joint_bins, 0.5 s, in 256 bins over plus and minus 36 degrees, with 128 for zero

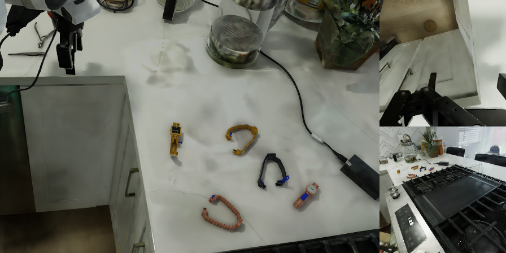R joints 58 30 -28 -86 6 113 81, 581 375 81, 6 -11 -99, 78 62 -2, 80. Camera 75 -217 869, 56 28 -78, 64 -74 20

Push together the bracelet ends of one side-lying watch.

109 92 113 80 121 143 121 229
